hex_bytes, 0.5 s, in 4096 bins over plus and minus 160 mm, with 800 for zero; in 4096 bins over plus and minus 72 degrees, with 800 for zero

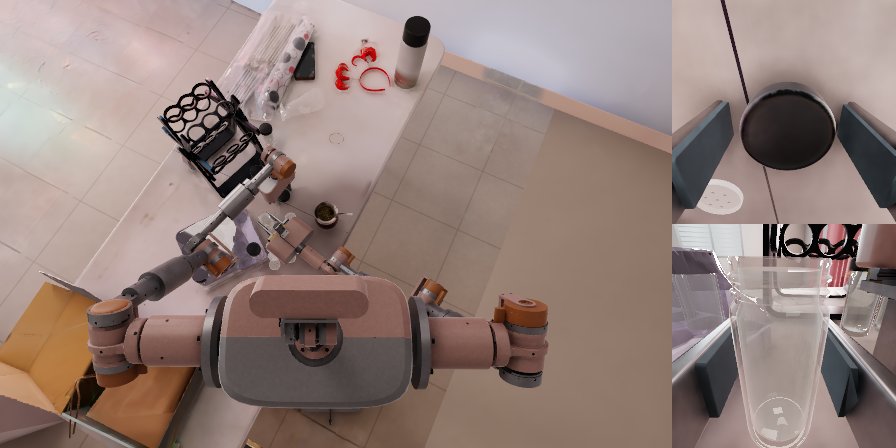R -253 1300 472, -77 5 64, 64 0 77, 39. L -202 1340 581, 1 100 -1, 57 0 82, 61. Camera 1355, -1 94 33, 100 1 0

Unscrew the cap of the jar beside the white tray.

800800800800800800FFF7FB8B56377EC8688383A5
